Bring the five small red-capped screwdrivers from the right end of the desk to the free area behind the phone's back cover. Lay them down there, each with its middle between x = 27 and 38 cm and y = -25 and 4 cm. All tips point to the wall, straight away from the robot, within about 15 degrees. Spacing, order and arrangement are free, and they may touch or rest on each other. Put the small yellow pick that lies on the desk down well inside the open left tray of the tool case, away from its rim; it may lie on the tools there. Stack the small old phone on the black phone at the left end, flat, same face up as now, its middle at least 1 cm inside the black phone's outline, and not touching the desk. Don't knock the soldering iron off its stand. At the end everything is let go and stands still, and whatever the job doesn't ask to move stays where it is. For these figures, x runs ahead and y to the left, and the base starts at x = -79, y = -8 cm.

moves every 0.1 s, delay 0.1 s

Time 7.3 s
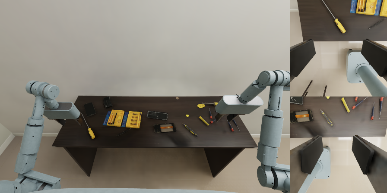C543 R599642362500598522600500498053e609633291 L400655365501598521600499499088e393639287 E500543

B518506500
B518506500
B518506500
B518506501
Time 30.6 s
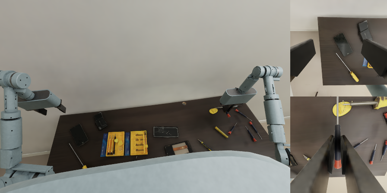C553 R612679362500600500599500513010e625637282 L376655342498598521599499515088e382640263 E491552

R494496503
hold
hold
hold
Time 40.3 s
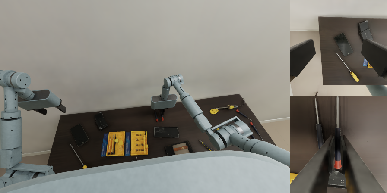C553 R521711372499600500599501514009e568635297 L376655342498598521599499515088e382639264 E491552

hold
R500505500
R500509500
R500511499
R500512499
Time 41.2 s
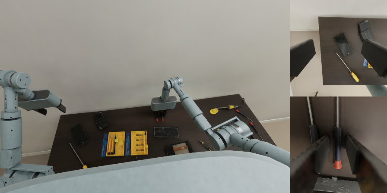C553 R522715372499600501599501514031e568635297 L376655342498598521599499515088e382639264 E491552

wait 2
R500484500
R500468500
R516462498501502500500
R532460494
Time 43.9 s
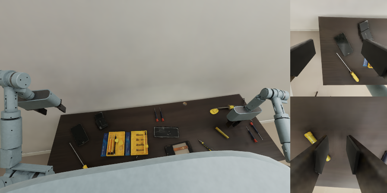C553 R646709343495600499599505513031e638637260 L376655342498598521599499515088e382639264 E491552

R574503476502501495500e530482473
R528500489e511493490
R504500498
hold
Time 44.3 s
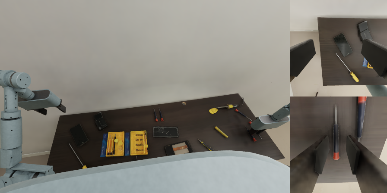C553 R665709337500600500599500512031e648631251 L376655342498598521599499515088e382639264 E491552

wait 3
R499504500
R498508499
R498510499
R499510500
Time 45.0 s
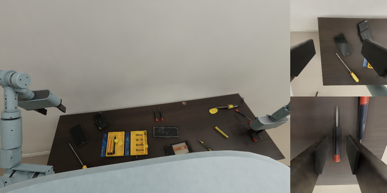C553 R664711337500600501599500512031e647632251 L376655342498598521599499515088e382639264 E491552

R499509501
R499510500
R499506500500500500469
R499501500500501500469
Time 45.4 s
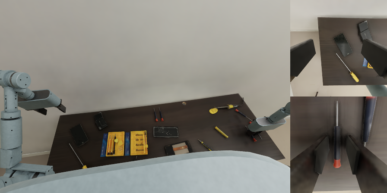C553 R664715337500600501599500512022e646633251 L376655342498598521599499515088e382639264 E491552

R500500501500500500488
R500500500500500500491
R500500500500500500491
R500500500500500500491
R496484501
R493468502
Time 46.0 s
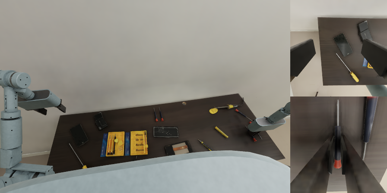C553 R663714337500600501599500512010e646633251 L376655342498598521599499515088e382639264 E491552

R481462507501498500491
R469460510500497500491
R462463512
R458466514
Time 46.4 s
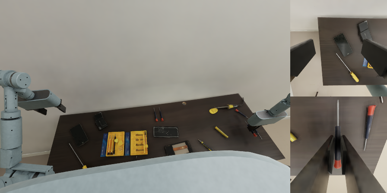C553 R651696340500600500599500514010e646632255 L376655342498598521599499515088e382639264 E491552

R456468514
R456468515
R455469515
R455469514
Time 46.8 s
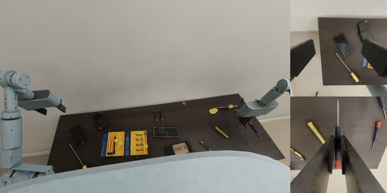C553 R632682345500600500599500514010e641634264 L376655342498598521599499515088e382639264 E491552

R475482509
R494496504
hold
hold
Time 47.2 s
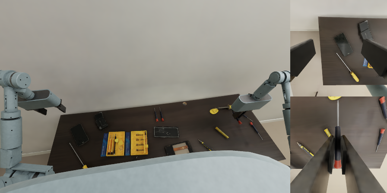C553 R625678348499600501599500514010e636636269 L376655342498598521599499515088e382639264 E491552

hold
R491507504500501501491e495503502
R463524515499502504491e478509513
R427543527497503506491e456515526
R395553535496503506491e438515538
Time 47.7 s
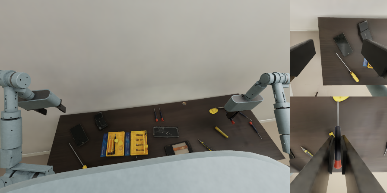C553 R610689354495600499599505510010e626638275 L376655342498598521599499514088e382639264 E491552

R372552536496501504491e425509545
R363543532498498500491e419501546
R369530527501496497491e421492542
R388518521503495495491e430486535
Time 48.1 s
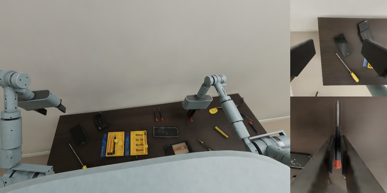C553 R554708369494600496599506510010e598640292 L376655342498598521599499515088e382639263 E491552

R417509515505495495491e446485525
R452502509504497497491e468490513
R483500503e488496505
R497500501
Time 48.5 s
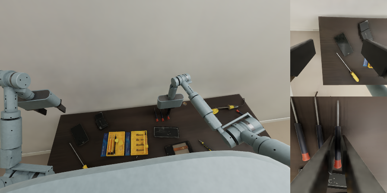C553 R531711373499600501599501515010e580636300 L376655342498598521599499515088e382640264 E491552

hold
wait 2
R500504499
R500509499
R501511500
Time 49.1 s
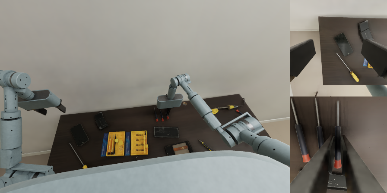C553 R531712374499600501599501514010e580636300 L376655342498598521599499515088e382639264 E491552

R501512500
R500507499500500500521
R500501499500500500521
R500500499500500500510
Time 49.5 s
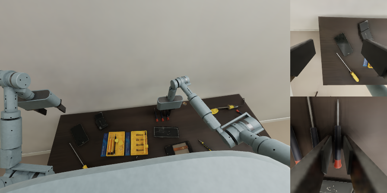C553 R531715374499600501599501514030e580636300 L376655342498598521599499515088e382640264 E491552

hold
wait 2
R500484500
R501468500
R517462501500508500500
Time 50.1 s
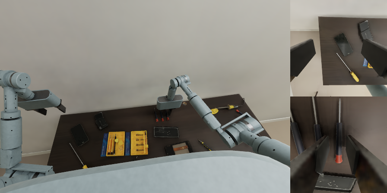C553 R531709373499600500599501515030e582636300 L376655342498598521599499515088e382639264 E491552

R533460501500516500500
R541463502501518500500
R544467502501518500500
R546470501500518500500
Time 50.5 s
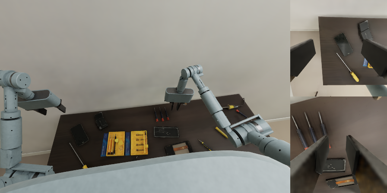C553 R547692373499600501599501488030e590636300 L376655342498598521599499515088e382639264 E491552

R547470501500519500500
R547470501500519500500
R546469501501518500500
R526483501501510500500
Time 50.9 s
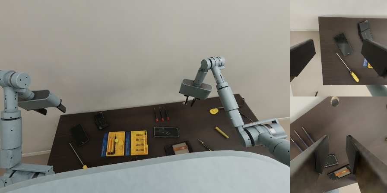C553 R567679373500600501592501460030e598636300 L376655342498598521599499515088e382639264 E491552

R506497501
hold
hold
hold
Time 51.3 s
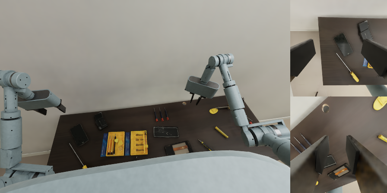C553 R570678373500600501591500458030e601635300 L376655342498598521599499515088e382639264 E491552

R504501503500503500500e501500500
R517503510500511501500e503499500
R534506518501521501500e506499500
R550509523502529501500e509498500
R564512523502536501500e512497499
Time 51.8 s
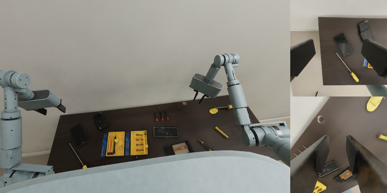C553 R580679379499600503579503438030e602635300 L376655342498598521599499515088e382639264 E491552

R576516520501542501500e514496500
R585520514500545502500e516495500
R590523506500547502500e517495500
R590526497499547501500e518495499
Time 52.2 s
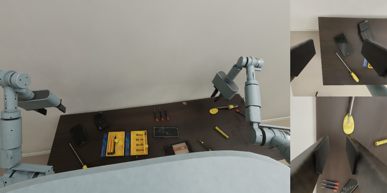C553 R620688387500600505514505401030e610633299 L376655342498598521599499515088e382640264 E491552

R586528488498545501500e519494499
R578527481498542501500e518494498
R568526477498537501500e516495497
R555524477499532501500e515496497
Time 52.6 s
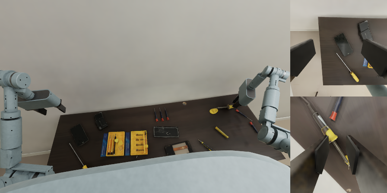C553 R654700380501600502451502413030e617630299 L376655342498598521599499515088e382640264 E491552

R542520479499526501500e513496497
R529515483499519501500e509496499
R516508490499511501500e505498500
R505503496499503501500e503499500
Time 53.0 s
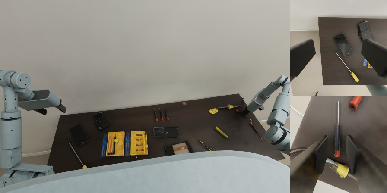C553 R667707373500600501428501430030e621629298 L376655342498598521599499515088e382640264 E491552

hold
hold
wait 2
R499504502
R497508504
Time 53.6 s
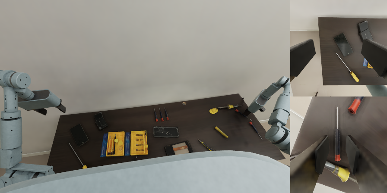C553 R668708373500600500427500432030e622628298 L376655342498598521599499515088e382640264 E491552

R496509504
R496509503
R498509502
R499510501
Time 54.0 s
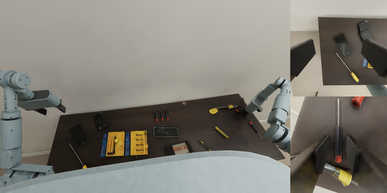C553 R667712374500600500427500432030e621628299 L376655342498598521599499515088e382640264 E491552

R499510499
R500510499
R500506500500500500470
R500501500500500500470
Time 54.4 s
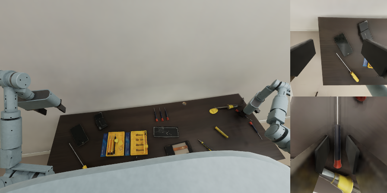C553 R666716374500600501427500431012e621628299 L376655342498598521599499515088e382640264 E491552

R500500500500500500488
R500500500500500500491
R500500500500500500491
R500500500500500500491
R500476500
R500452500
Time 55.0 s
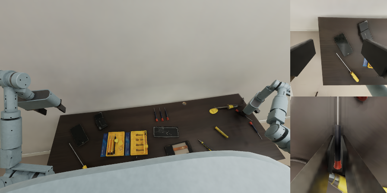C553 R666714374499600500427500431010e621628299 L376655342498598521599499515088e382640264 E491552

R495446501
R488447501
R493471502
R499494502
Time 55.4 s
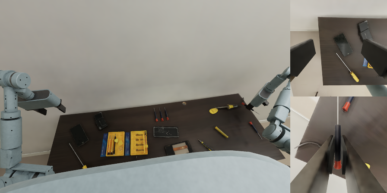C553 R664692374500600501427500432010e620628300 L376655342498598521599499515088e382640264 E491552

hold
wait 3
R498501501500498500491e499501499
R490502505500493499491e496502500
R479504509500487499491e492503500
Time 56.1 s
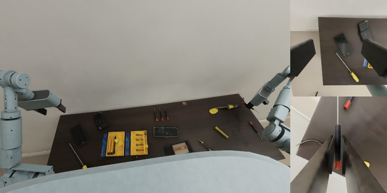C553 R663692374500600501429501430010e619628300 L376655342498598521599499515088e382640264 E491552

R469505513500480500491e489504501
R460506516500475499491e487505501
R450508518500471499491e484506500
R441510517500466499491e481506500
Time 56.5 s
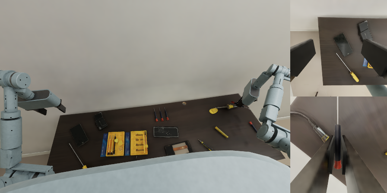C553 R645695382502600501462501407010e613631300 L376655342498598521599499515088e382640264 E491552

R435510516500462499491e479507500
R429511514500460500491e479506500
R424511510500459500491e478506499
R421512505500457499491e478506499
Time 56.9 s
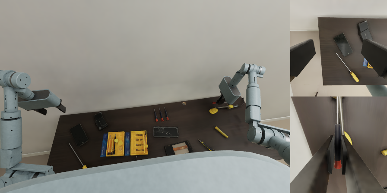C553 R614700388501600502523501403010e604633301 L376655342498598521599499515088e382639264 E491552

R420512501500456500491e478505499
R421512496499457500491e478505499
R423511491499458500491e479504499
R427510487500459500491e481504498
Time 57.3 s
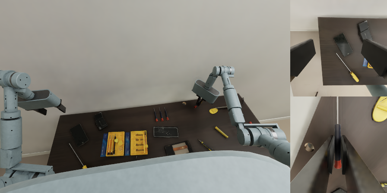C553 R579705387500600502579501439010e595635300 L376655342498598521599499515088e382639264 E491552

R433510484500462500491e482504497
R439509482499465499491e484502498
R446508482499469499491e486501499
R456507483500473500491e488502498
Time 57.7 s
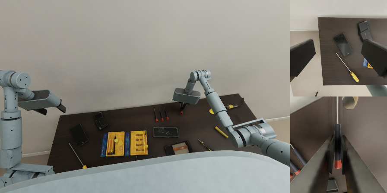C553 R552709380500600501599500490010e588637299 L376655342498598521599499515088e382639264 E491552

R466506485500479500491e491502498
R476504488499485500491e493501499
R487502493499491500491e496500500
R495500498e499500500
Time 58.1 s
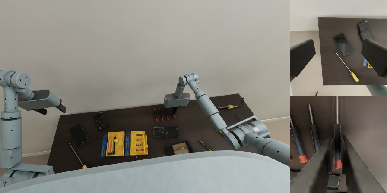C553 R541711375500600500599500514010e585637299 L376655342498598521599499515088e382639264 E491552

hold
hold
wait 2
R500505500
R500509500
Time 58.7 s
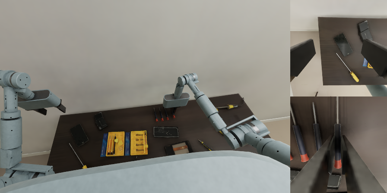C553 R541711375500600500599500514010e584637299 L376655342498598521599499515088e382639264 E491552

R500511500
R500512500
R500506499500500500521
R500501499500500500521
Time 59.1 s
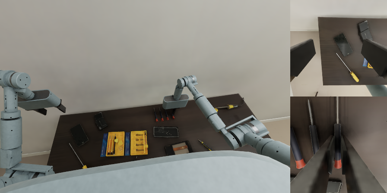C553 R541715375499600500599500514020e584637299 L376655342498598521599499515088e382639264 E491552

R500501500500500500510
hold
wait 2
R500484500
R501468500
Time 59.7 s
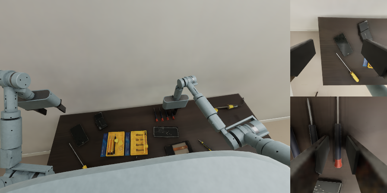C553 R541713374500600500599500515030e585637299 L376655342498598521599499515088e382639264 E491552

R516461498501494500500
R531460495501487500500
R540464494500493500500
R545467493
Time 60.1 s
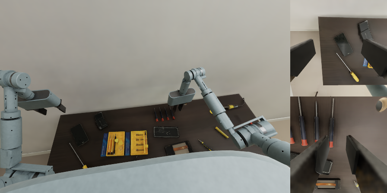C553 R549698373499600500597500525030e592637299 L376655342498598521599499515088e382639264 E491552

R546469492
R546470492
R546470492
R546470492
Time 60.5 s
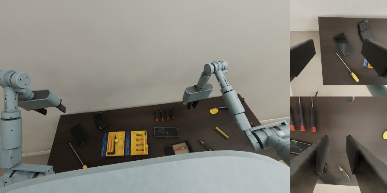C553 R571682368499600500597501526030e607636296 L376655342498598521599499515088e382639264 E491552

R527484496
R507497500
hold
hold
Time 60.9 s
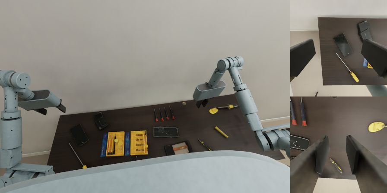C553 R578678367500600500597500525030e614635295 L376655342498598521599499515088e382639264 E491552

hold
R506504500e504501497
R523516499499499502500e513502489
R547531495497499503500e525503479
R571541490496501503500e535502471
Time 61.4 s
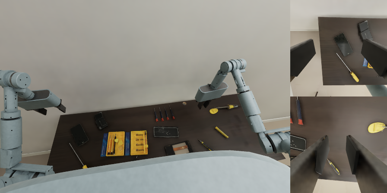C553 R587685367497600499596503527030e620636290 L376655342498598521599499515088e382639264 E491552

R589546485497502503500e542499465
R604546479498502501500e546494461
R613540473e547489460
R615530469500501499500e545485461
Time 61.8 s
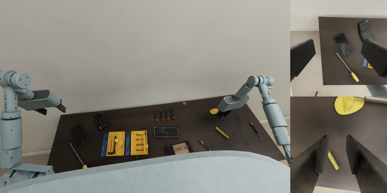C553 R631704359494600497596507526030e637633275 L376655342498598521599499515088e382639264 E491552

R610520468502501497500e540482464
R597511470502502496500e534482469
R574504475502501496500e525484478
R544500485e514490487
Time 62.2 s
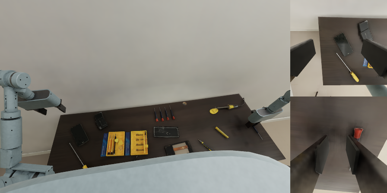C553 R672709347499600501597500526030e651627263 L376655342498598521599499515088e382639264 E491552

R516500493e505496496
R502500499
hold
hold
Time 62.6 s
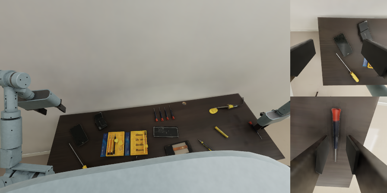C553 R676709345500600501597500526030e653626261 L376655342498598521599499515088e382639264 E491552

hold
R498504502500502500500
R496508503500504500500
R497509502
R498510501
R499510500
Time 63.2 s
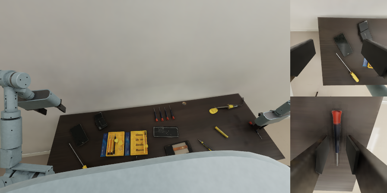C553 R675712346500600501598500522030e652626261 L376655342498598521599499515088e382639264 E491552

R500510500
R500505500500500500470
R499501500500500500470
R499500500500500500488
